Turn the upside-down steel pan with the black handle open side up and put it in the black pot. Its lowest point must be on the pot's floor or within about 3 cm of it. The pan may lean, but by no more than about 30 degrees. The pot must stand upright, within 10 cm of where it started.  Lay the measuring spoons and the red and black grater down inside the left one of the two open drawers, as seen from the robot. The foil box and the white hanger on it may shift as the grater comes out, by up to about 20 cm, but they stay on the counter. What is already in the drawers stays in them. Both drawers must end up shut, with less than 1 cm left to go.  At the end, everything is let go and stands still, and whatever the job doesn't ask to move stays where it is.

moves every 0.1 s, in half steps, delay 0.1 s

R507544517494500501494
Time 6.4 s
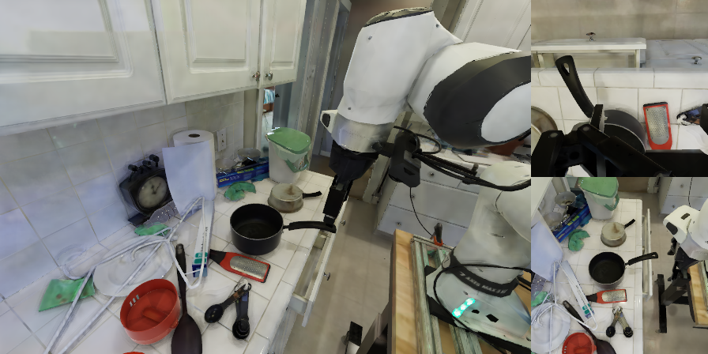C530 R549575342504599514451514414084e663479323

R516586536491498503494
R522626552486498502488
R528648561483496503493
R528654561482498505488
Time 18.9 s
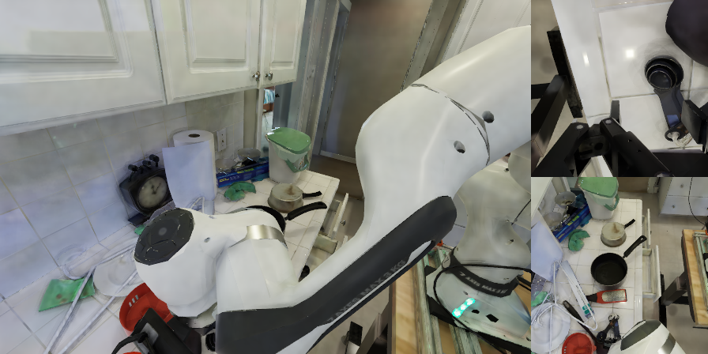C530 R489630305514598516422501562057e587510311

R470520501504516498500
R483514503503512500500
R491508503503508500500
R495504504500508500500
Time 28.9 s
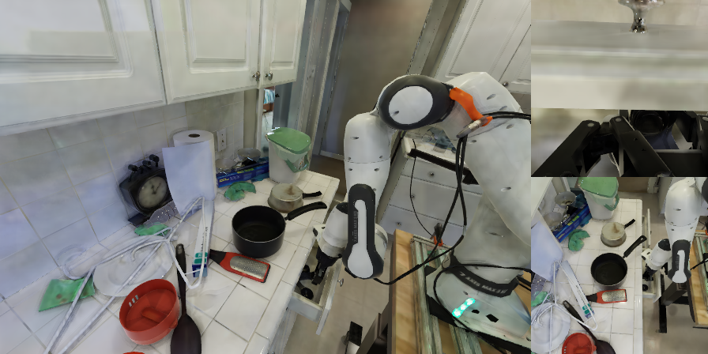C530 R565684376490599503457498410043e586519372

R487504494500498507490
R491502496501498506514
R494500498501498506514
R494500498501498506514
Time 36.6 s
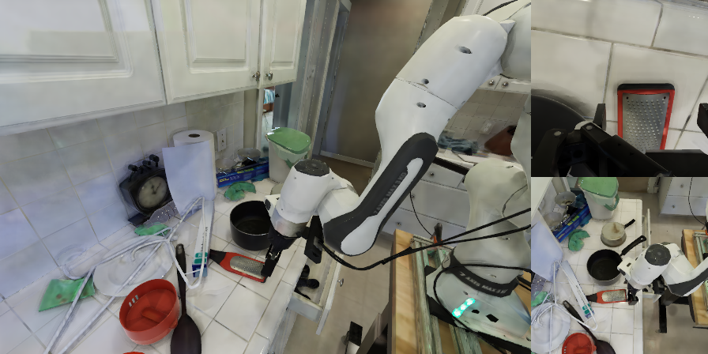C530 R517637352481598508468502405080e603490340

R475558504
R475550504498500506500
R475546504498500506500
R479536505498500506500
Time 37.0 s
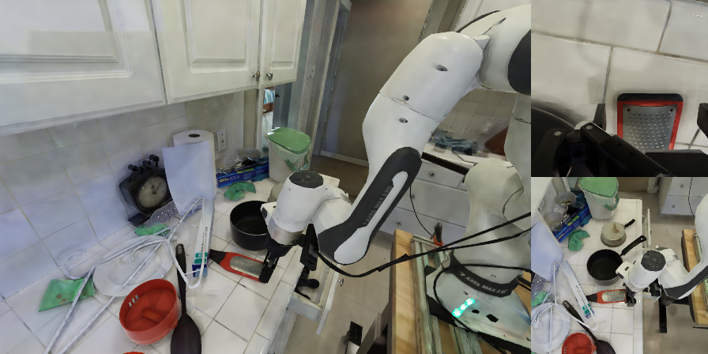C530 R515643353481598508469502405080e598494339

R482528502498500506500
R486522500498500506500
R486516500498500506500
R488514499497500505460
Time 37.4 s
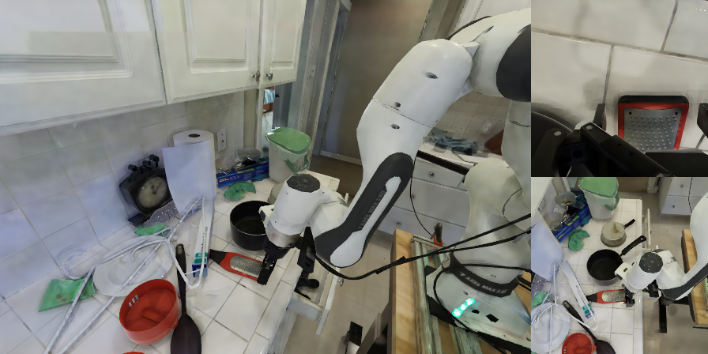C530 R514645353481598509469502405080e596495340

R488514499497500505460
R491514499497500505460
R494512501498500503460
R497510500499500502460
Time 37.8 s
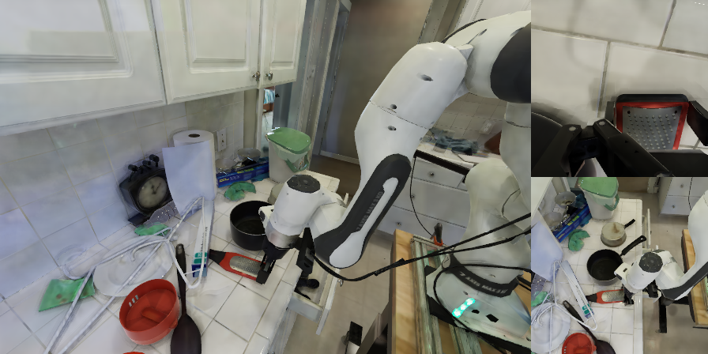C530 R513646353479598508468501405065e595496340

R497510500499500502460
R500510500499500502460
R500510500
R503510500
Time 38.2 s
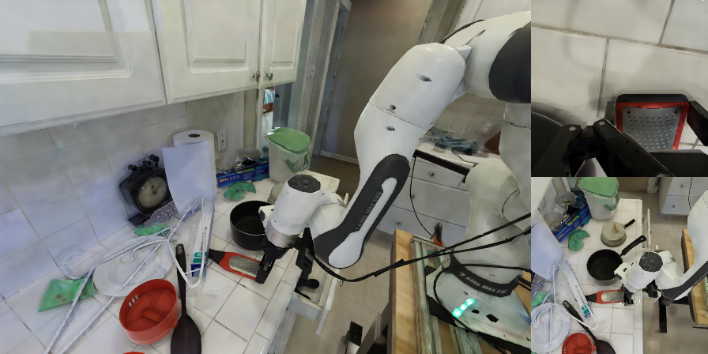C530 R513646353478597507468500405065e595496341

R503510500
R503510500
R509486497496498488490
R518464495494498477490
R526440494490498466490
R534418490489498460490
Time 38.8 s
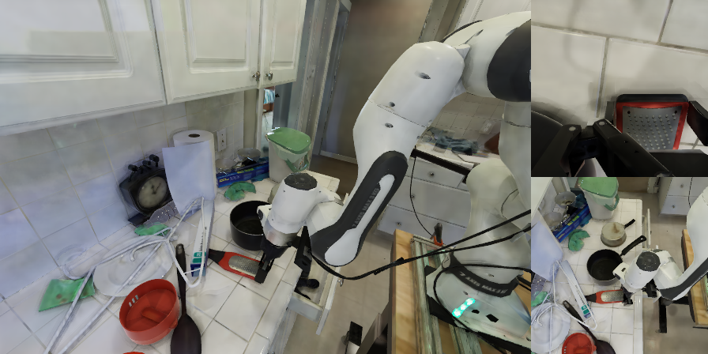C530 R513645353485599505468500405065e597495342

R544408486487498462490
R552408485489498463490
R561420482490498469490
R565430480491498474490
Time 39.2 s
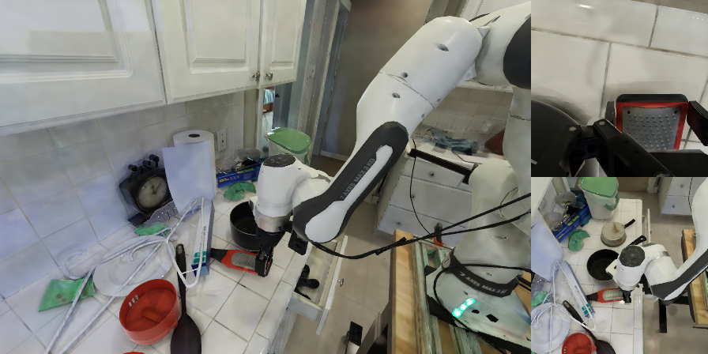C530 R516635352501600500468500405065e601492343

R575442477494498481490
R584450473494500484490
R599448469495500482490
R613444467494500481490
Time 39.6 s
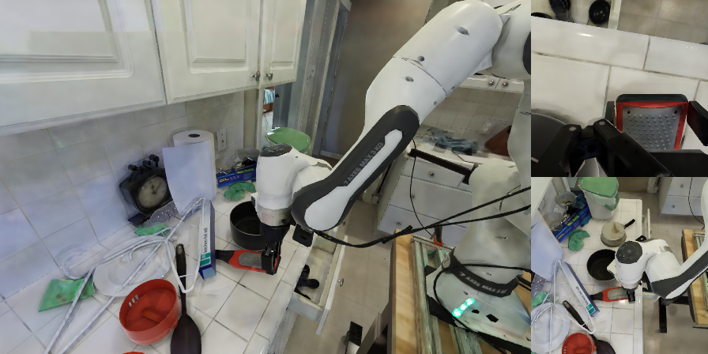C530 R523631349508600497468500405065e606488343

R594448473496498485490
R571454481498498489490
R550464488499498494490
R537470492
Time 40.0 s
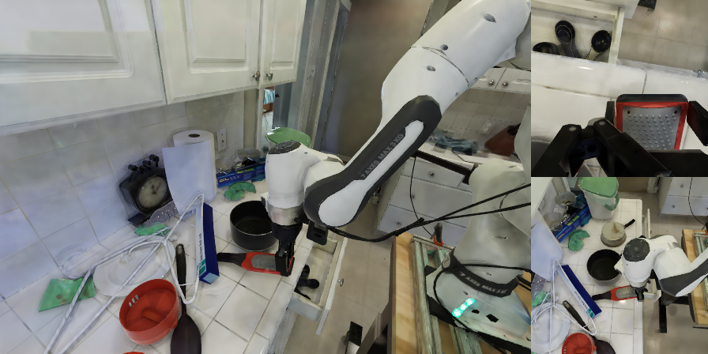C530 R531628347513599495469500405065e611486342

R531472495
R528472495
R522472496
R515478496
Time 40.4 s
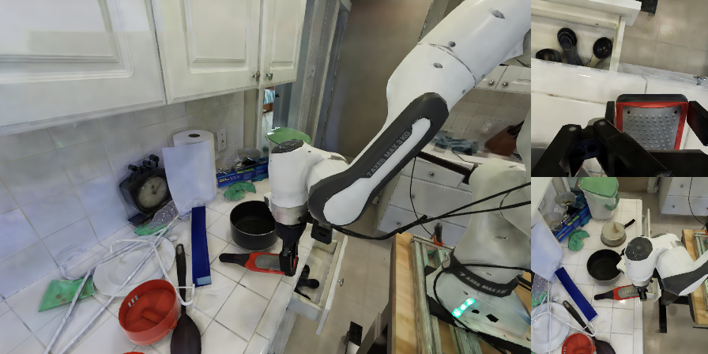C530 R533627346515599495469500405065e613485342

R508486496
R504496498
hold
R496506502
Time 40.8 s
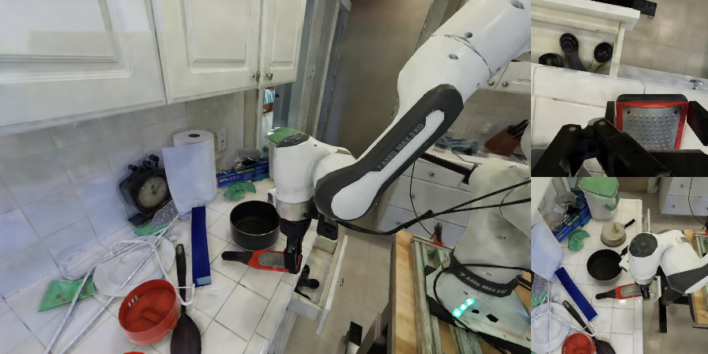C530 R535624346514599495469500405065e616483341

R495506504
R493506503
R494506501
R493506500
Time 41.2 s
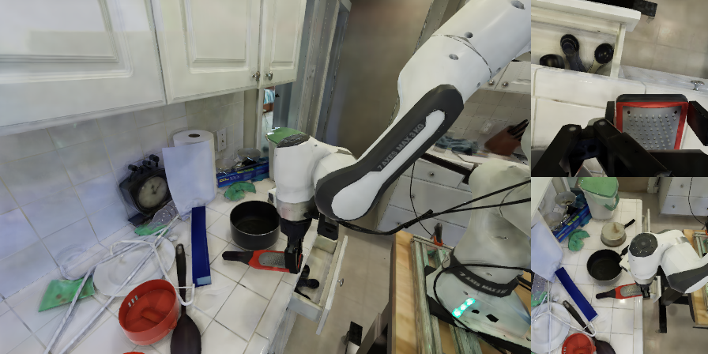C530 R535624346515599495469500405065e616483341

R493506500
R493506500
R493504500
R492502501
R494502501
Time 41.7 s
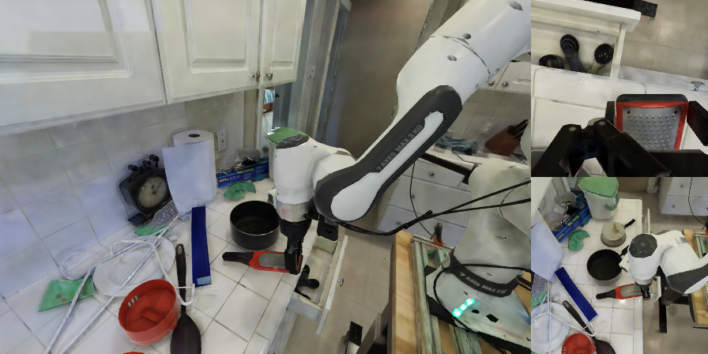C530 R535625346515599495469500405065e616483341

R494500501
hold
hold
hold
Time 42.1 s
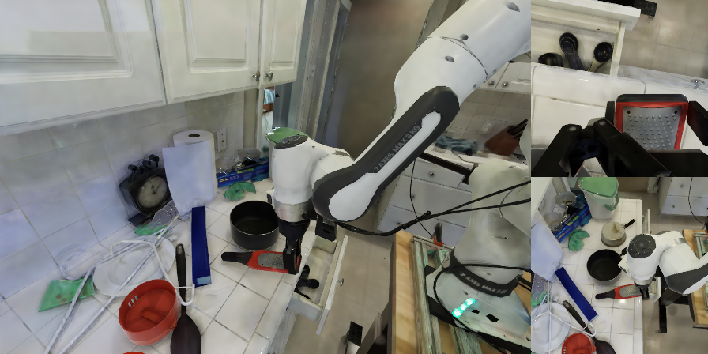C530 R534625346515599495469500405065e616483341

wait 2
R544480496498502496490
R586462492497504493490
R628442487495506489490
R654424485494506491490
R668416486494506491490
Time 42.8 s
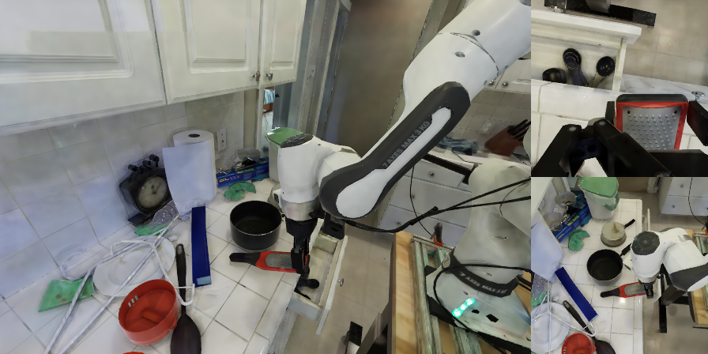C530 R545622345520598493466500406065e624481340

R674416487495506489490
R678424490496506488490
R677434491496508485490
R678446497497510483490
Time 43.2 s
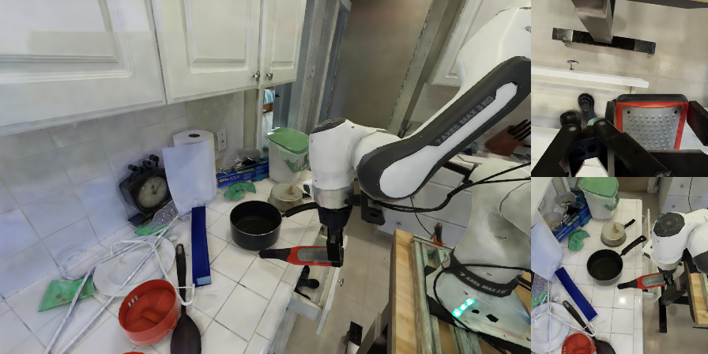C530 R567611343527596489464500407065e644477339

R677454501498512482490
R676460506500512478490
R675466512503514478490e653532455
R643494519504512481490e602522462
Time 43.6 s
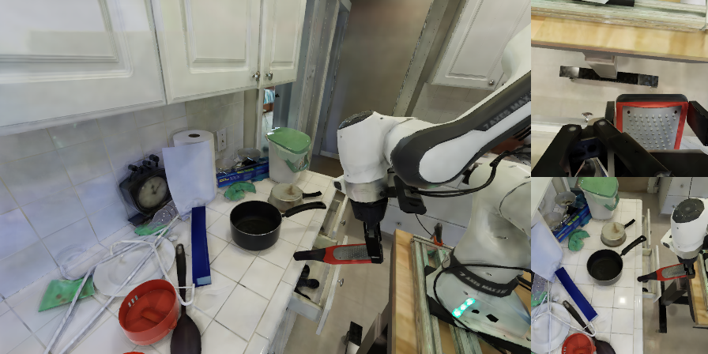C530 R590606342539591484460500408065e661478336

R611522526507510483490
R562566531505506486490
R523600533505504486490
R490624539502502490490
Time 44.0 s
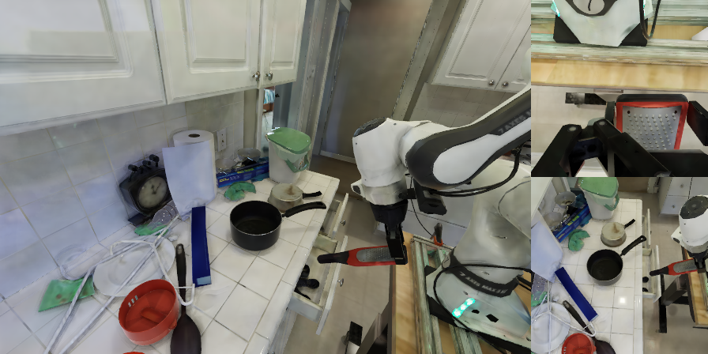C530 R601611343543588481456502410065e663478335

R474636541501500488490
R457634548500498493490
R441626554500498497490
R424614557502498504490
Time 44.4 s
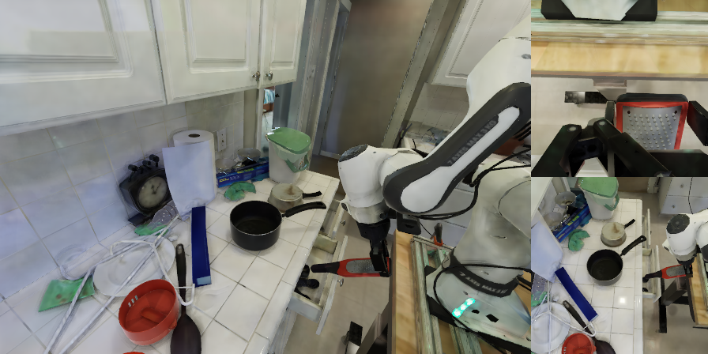C530 R596629347543588481455503411065e641478341

R416606558503498509490
R411600558502500514490
R411596555501500516490
R412596553501500516490
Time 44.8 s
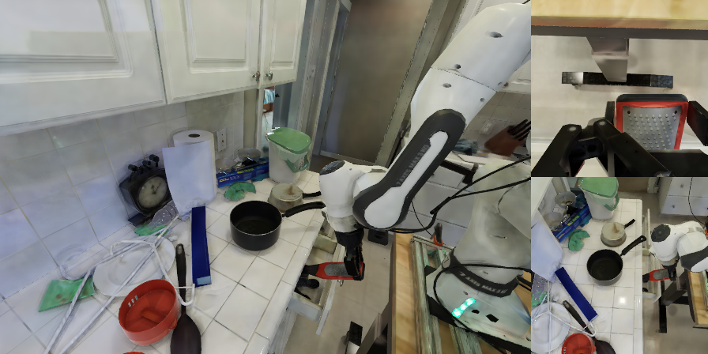C530 R584643354537591483455502410065e619483346

R413596551501500516490
R418592548503500517490
R420590544503498517490
R432580535511498520490
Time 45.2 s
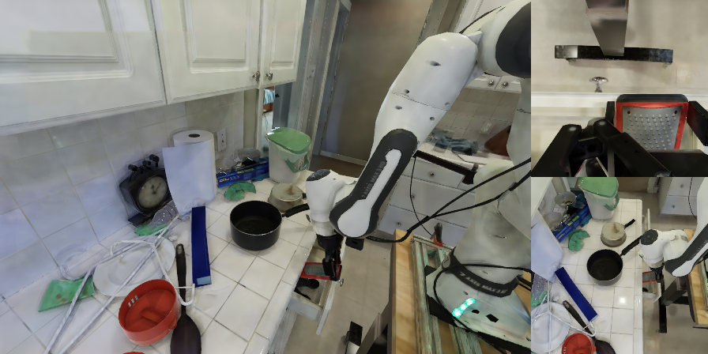C530 R571655362529594485455500411065e605491350

R439574528519496525490
R449568518530494531490
R459562510538494533490
R471560499533496533490
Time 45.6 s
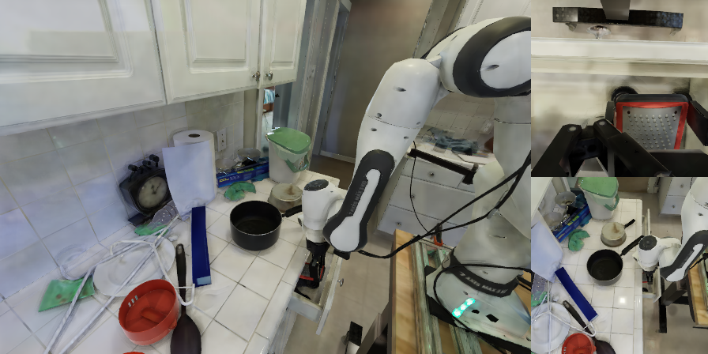C530 R561665367515599498457505410065e594499350

R482560490526496533490
R492566487510498531490
R498572489497498529490
R502568490492500521490
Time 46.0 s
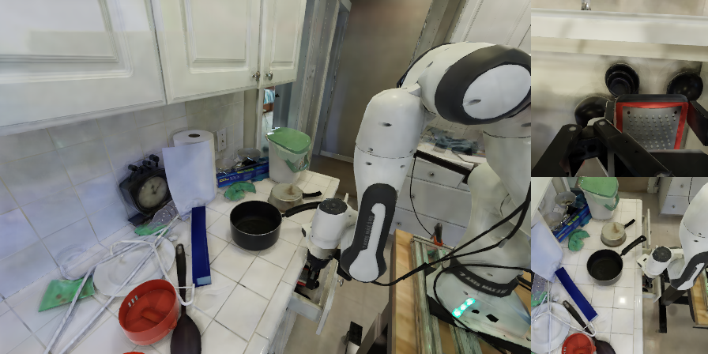C530 R558674366499600509458507410065e585507348

R502562490489502516490
R497542491492502511490
R490522486493500507490
R490508483494500505490
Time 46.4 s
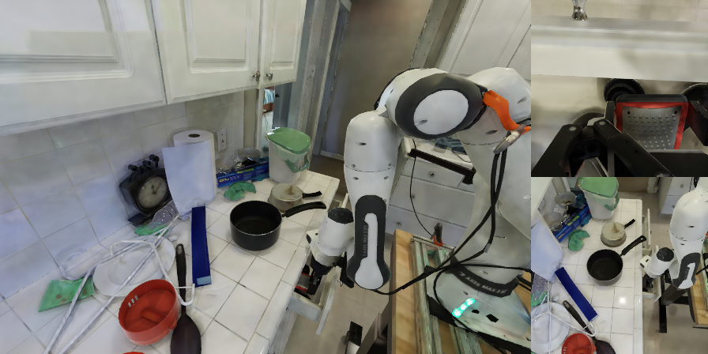C530 R560682367495600506457503410065e581515355

R488500482494498505490
R493496483495498504514
R496496485495500504511
R498496489495500504511
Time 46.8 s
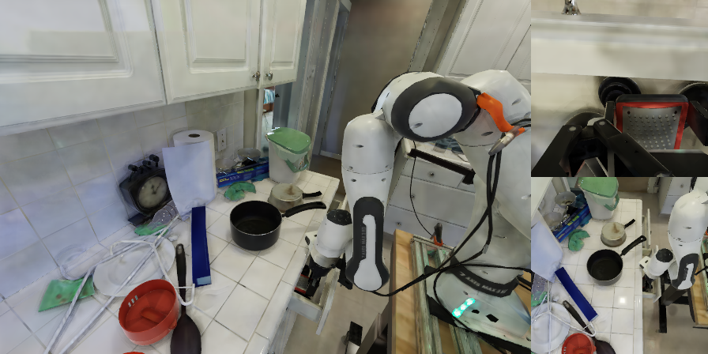C530 R558683366493600505458502409070e580517356

R501496491498502503505
R506498495
R508498496
R506500495
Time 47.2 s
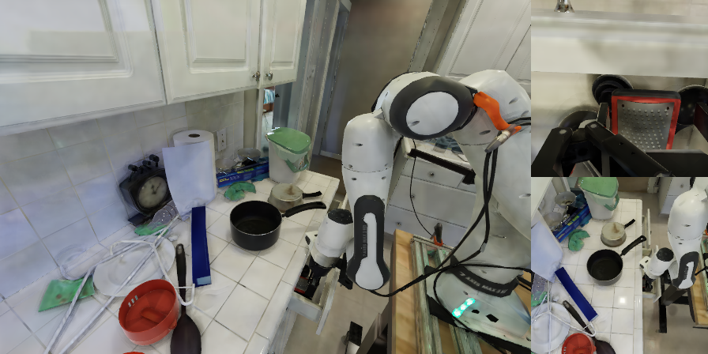C530 R558682365492600504457500410075e581517358

R504500498
hold
hold
hold
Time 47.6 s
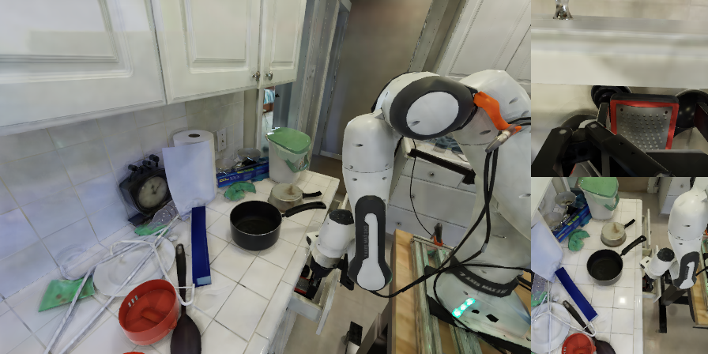C530 R559682365492600504457500410075e583514357

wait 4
R504452498
R509404494
R510358492
R512326489
R515312489497500493500
R518308488496500492500
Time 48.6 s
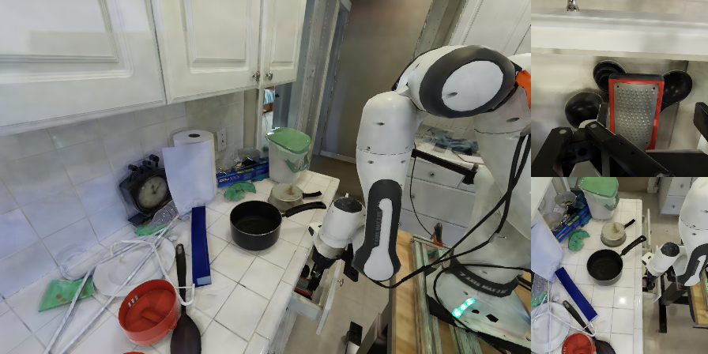C530 R557668364490599505458500409075e591503354

R531318505492500494500
R544330521488500496500
R567348551483500500500
R580362578479498502500
